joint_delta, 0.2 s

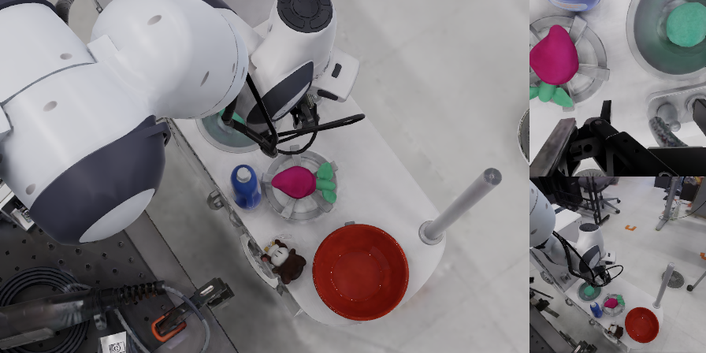R joints 3 72 5 -85 -11 157 24, 625 106 130, -1 2 -100, 16 99 2, 75. Camera 373 -220 1232, 13 21 -97, 85 -53 0

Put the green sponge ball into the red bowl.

R501531519475505578510501
